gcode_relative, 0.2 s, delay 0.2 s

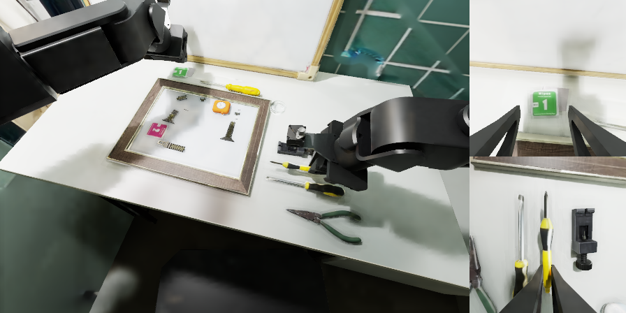R 394 -131 31, 19 24 -95, 97 -22 14, 9. L 700 175 57, 55 -10 -83, -17 -99 0, 52. Base. Camera 216 25 393, 49 0 -87, -1 -100 0

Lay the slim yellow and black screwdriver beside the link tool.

T1 G91 G1 X0.0 Y-1.0 Z-5.5 A-0.1 B0.2 C-0.1 S0.0
T2 G91 G1 X0.3 Y-0.9 Z-4.0 A-0.1 B-0.4 C0.9 S53.7
